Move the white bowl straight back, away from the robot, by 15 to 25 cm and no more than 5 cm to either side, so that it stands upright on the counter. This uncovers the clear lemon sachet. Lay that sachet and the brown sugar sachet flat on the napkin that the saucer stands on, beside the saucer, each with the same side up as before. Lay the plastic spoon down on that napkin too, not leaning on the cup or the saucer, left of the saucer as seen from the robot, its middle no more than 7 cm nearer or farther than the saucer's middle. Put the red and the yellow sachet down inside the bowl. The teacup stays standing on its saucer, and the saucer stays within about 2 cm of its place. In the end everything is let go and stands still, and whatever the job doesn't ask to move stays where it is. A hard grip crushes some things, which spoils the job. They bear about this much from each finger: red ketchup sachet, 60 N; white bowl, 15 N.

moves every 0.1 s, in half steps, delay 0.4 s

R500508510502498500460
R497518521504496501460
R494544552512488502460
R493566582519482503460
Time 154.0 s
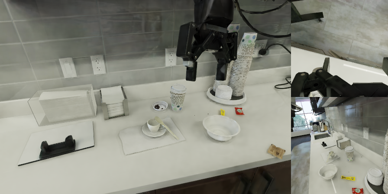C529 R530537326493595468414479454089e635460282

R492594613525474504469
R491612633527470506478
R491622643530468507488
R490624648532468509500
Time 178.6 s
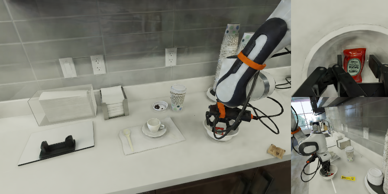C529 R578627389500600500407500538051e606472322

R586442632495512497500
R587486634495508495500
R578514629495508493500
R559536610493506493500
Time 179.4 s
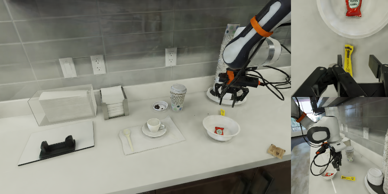C529 R595607417498600503411497545051e615470324

R498512514493500497500
R495504505494500499500
R494502501494500499500
R496500501494500499500
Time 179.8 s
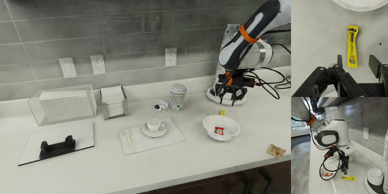C529 R600613426500600502411499546051e612475331

R496500499494500499500
hold
hold
hold
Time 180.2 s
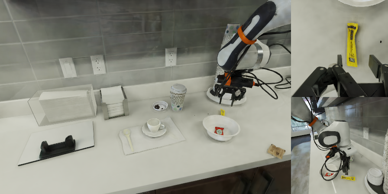C529 R599613426500600502411499546051e611476332

hold
hold
hold
hold
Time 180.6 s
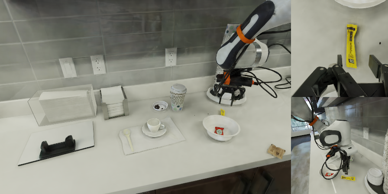C529 R599613426500600500411500545051e611476333

hold
R500514500500498500500
R498528502500496500500
R496558503500494500500
R497584507500492500500
R498586511502492500500
R500582514504494499500
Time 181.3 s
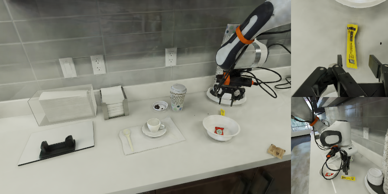C529 R599614426501600499411501545051e610477334

R501562516506496501500
R501544516506496501500
R501524516508496501500
R501510516508496501500
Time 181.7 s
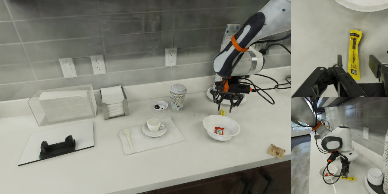C529 R599624425501600496410502544051e608481338

R498502514506498501500
R498500512506498501500
R500500510506498501500
R501502508506498501500
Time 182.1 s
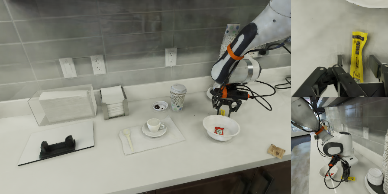C529 R599631425501600496410502543051e607485342

R501502506
R502504502
R502502498
R501502496
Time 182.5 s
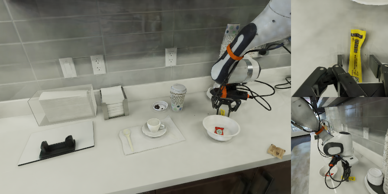C529 R598630427500600498410501543051e607485342

R501500494
R501498494
R501498496
R500496498
